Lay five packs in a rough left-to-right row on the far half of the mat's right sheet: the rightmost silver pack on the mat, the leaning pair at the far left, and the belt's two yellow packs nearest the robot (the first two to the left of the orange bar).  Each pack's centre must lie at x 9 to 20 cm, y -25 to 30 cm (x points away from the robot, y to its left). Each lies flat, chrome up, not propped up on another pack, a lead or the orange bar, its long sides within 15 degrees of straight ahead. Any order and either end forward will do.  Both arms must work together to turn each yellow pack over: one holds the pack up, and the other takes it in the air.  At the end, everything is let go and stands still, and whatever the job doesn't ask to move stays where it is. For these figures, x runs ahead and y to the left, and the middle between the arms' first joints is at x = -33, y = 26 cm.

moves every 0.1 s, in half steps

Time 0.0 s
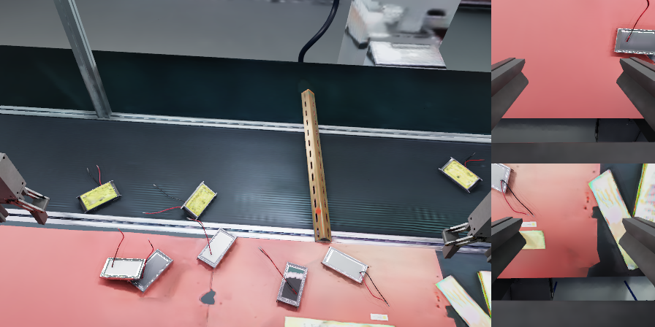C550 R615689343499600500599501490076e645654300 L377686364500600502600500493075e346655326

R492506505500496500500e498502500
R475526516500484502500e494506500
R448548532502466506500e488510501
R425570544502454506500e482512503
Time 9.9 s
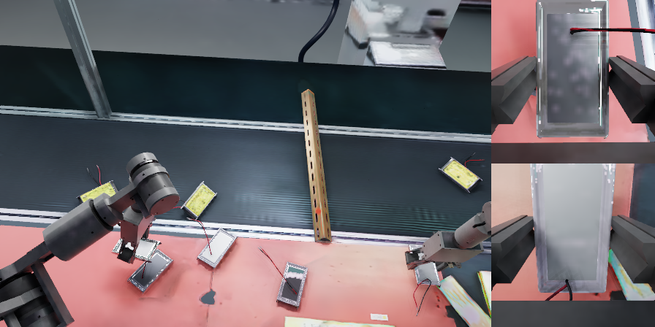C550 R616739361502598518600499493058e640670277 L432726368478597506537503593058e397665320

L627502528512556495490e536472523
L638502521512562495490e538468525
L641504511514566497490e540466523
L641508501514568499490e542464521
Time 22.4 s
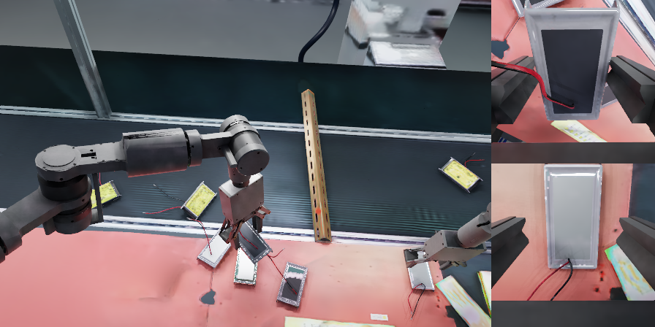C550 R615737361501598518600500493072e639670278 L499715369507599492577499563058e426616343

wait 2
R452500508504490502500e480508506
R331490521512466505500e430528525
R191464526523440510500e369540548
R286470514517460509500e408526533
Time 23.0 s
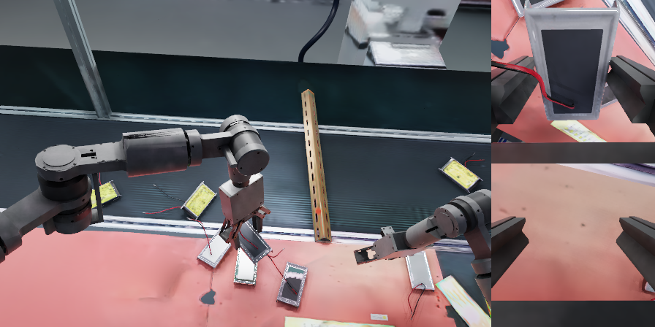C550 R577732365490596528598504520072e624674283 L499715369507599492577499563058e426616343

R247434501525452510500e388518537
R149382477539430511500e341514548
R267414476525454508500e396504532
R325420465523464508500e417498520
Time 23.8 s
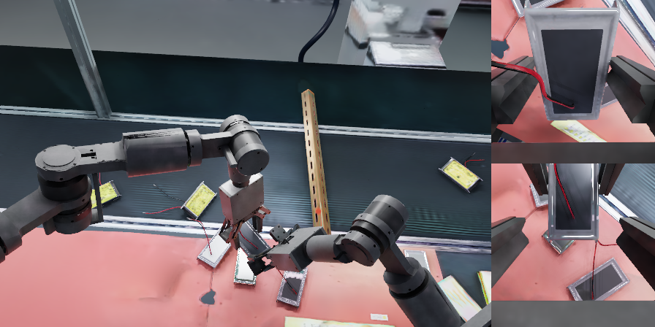C550 R508706357465583543577500564072e593676291 L499715369507599492577499563058e426616343

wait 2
L502490498
L504480494498498498490
L504476494
L504476494
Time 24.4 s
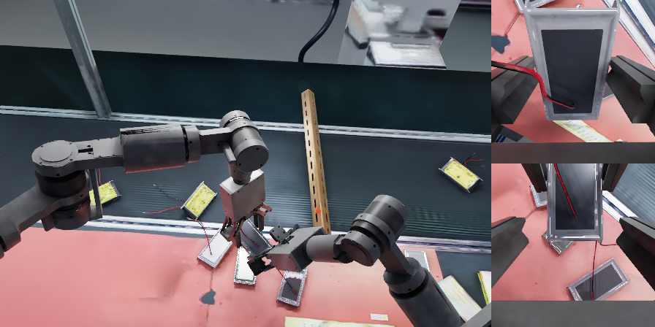C550 R508706357465583543577500564072e593676291 L500711368508599492577499564059e425614344

L505476492
L505476492
L507478491
L509480491
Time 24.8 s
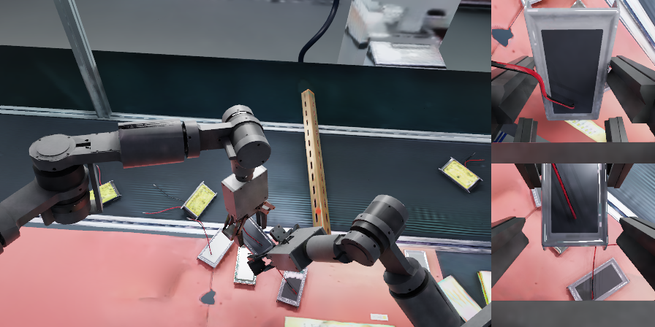C550 R508706357465583543577500564072e593676291 L501706366508599492577499564059e425612345

L507482491
L506484494e498480506
L504492496e498484504
hold
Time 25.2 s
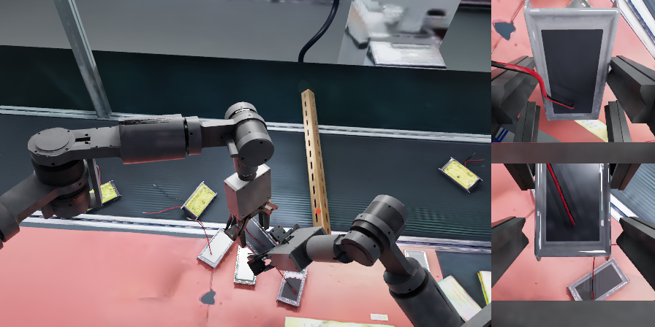C550 R508706357465583543577500564072e593676291 L503704364508599492577499564059e426609345

hold
hold
R500500500500500500472
R500498500500500500472
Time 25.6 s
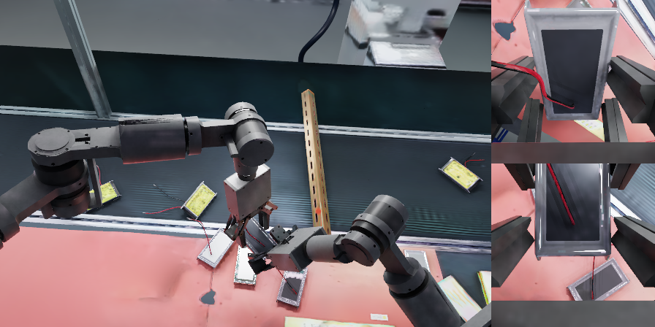C550 R508706357465583543577499564062e593676291 L503704364508599492577499564059e426609345

R500498500500500500480
R500500500500500500487
R500500500500500500487
R500500500500500500487
L498500500500500500516
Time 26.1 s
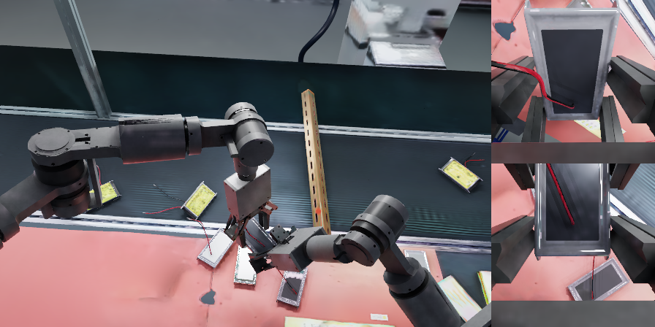C550 R508706357465583543577499564058e593676291 L503704364508599492577499564059e426609345

L500500500500500500516
L500500500500500500515
L500498500500500500506
L498488502
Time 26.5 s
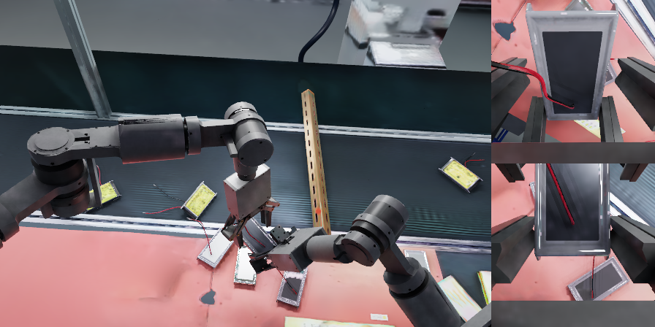C550 R508706357465583543577499564058e593676291 L503703364508599492577499564072e426609346

L498480502
L498478502
L498476502
L498476502
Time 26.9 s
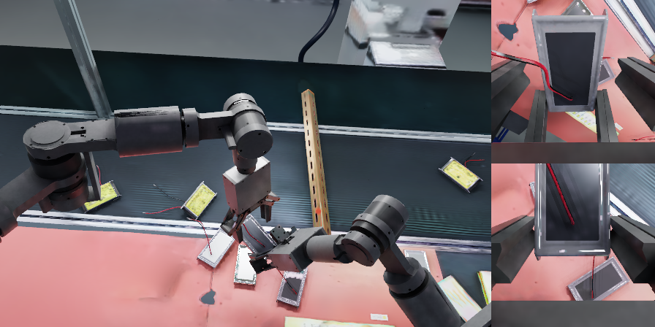C550 R508706357465583543577499564058e593676291 L502699365508599492577499564072e425606346

L498478502
L500488502
L500496500e498488504
Le496490504
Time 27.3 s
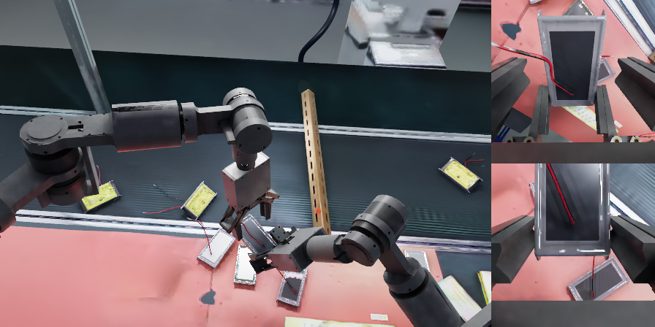C550 R508706357465583543577499564058e593676291 L502696365508599492577499564072e425604347

hold
hold
hold
R514512505496510502490e503506490
R559548513490536503490e507518461
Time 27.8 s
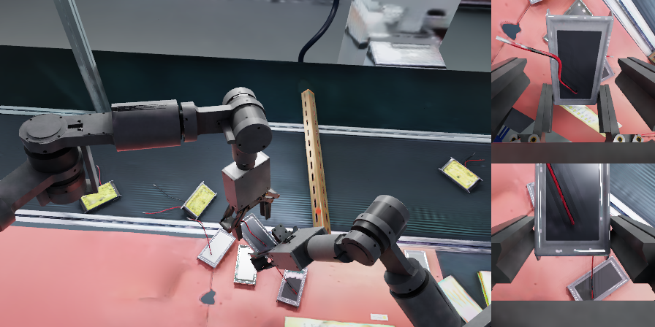C550 R511708358467584544582502558058e594677288 L502696365508599492577499564072e425604347

R616592515484562499490e512528427
R655618504482578495490e513532407
R673624485485580493490e514528401
R660606470489568491490e515520411
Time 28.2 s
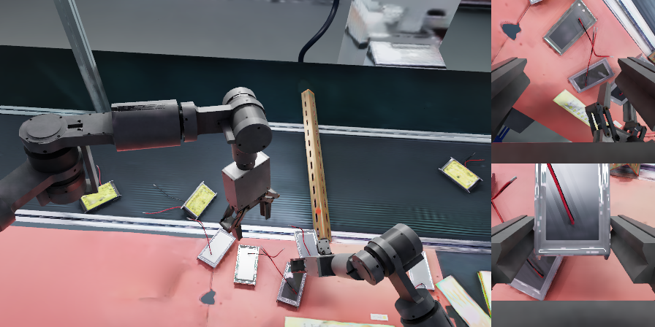C550 R544732358495590544600503505058e597682272 L502696365508599492577499564072e425604347

R604566472493542492490e508510445
R541526487498514496490e502504478
R508504497
hold
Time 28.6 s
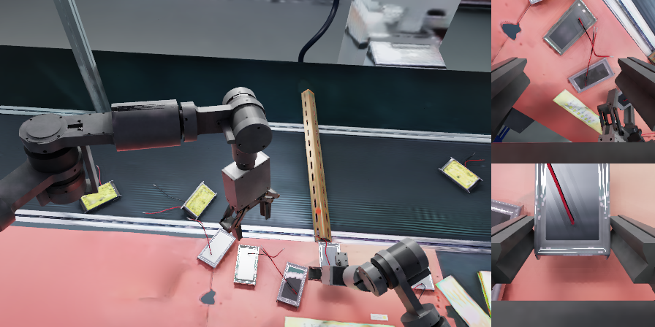C550 R553738355503591542600500493058e598684265 L502696365508599492577499564072e424604347

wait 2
L498502502502502500500e496502502
L497508510504508498500e494508502
L494518525506514498500e492518503
L489528535508520497500e490526501
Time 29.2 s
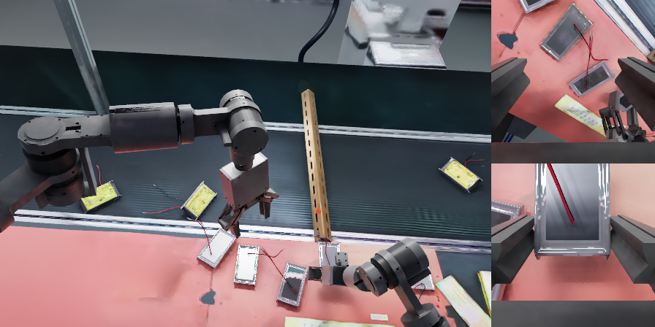C550 R553738355503591542600500493058e598684265 L501699368509599495582496557072e423606348

L483534541512526497500e484532501
L478538550514532499500e480540502
L474544554516536499500e478546500
L469550561518538501500e474550498
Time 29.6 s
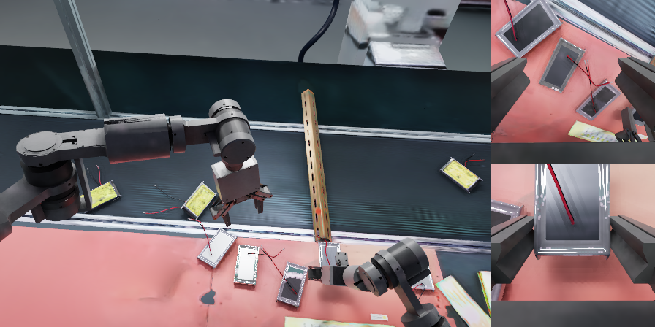C550 R553738355503591542600500493058e598684265 L496707380510599504594489533072e418615348

L461552563518540503500e474552496
L459552561518542505500e469552494
L451554566521542506500e467554492
L447554564521542508500e467554490
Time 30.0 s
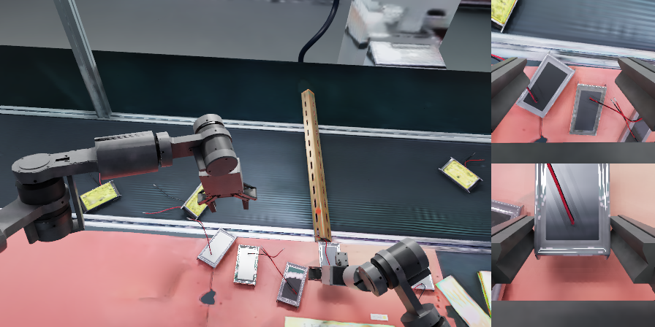C550 R553738355503591542600500493058e598684265 L487718394510598516600490499072e412626347

L442554561519542513500e467554488
L440550555519542515500e469550486
L442544549517538515500e465546487
L441540545515534515500e469542486
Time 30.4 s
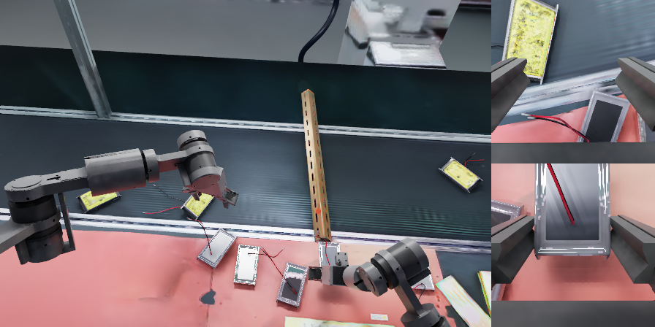C550 R553738355503591542600500493058e598684265 L475727406506596527595503468072e405636344

L445536538513532513500e471538486
L450532532511528513500e475532488
L458526525509522511500e481526487
L469518516507514510500e487518491
